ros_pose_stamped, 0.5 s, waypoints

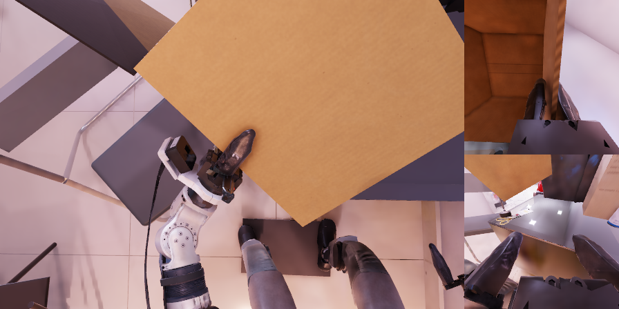R 196 -225 100, 90 36 -25, 38 -93 0, 79. L 369 203 379, 67 -54 51, -60 1 80, 5. Camera 299 208 846, 9 4 -100, 3 -100 -3
right_pose: {position: {x: 0.1963, y: -0.2253, z: 0.1005}, orientation: {x: -0.776, y: -0.150, z: -0.601, w: 0.119}}
right_gripper: {position: 0.0792}
left_pose: {position: {x: 0.3685, y: 0.2027, z: 0.3786}, orientation: {x: 0.477, y: 0.127, z: 0.517, w: 0.700}}
left_gripper: {position: 0.0047}

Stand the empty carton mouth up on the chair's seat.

right_pose: {position: {x: 0.1961, y: -0.2253, z: 0.1005}, orientation: {x: -0.776, y: -0.150, z: -0.601, w: 0.119}}
left_pose: {position: {x: 0.3469, y: 0.3057, z: 0.3984}, orientation: {x: 0.620, y: 0.190, z: 0.488, w: 0.584}}
left_gripper: {position: 0.0000}
